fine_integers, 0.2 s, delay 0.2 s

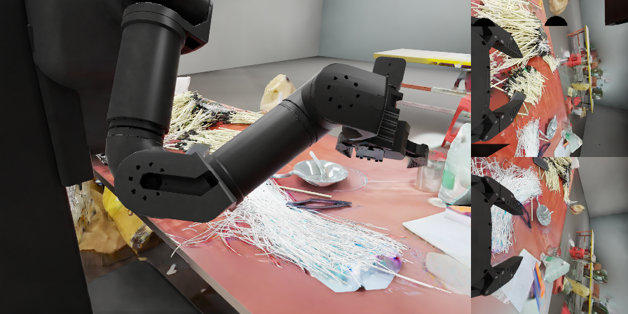R 372 -438 231, 74 34 -58, 41 -91 -3, 108. L 380 446 229, 77 -31 -56, -38 -92 -2, 108. Camera -306 -758 528, 60 69 -39, 75 -66 0
37247,-43765,23118,-25667,-5266,-13108,10780,37967,44583,22870,25809,-5266,13749,10780

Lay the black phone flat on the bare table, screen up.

37247,-43765,23118,-25667,-5266,-13108,10780,37896,43805,22279,26738,-3336,14205,10780
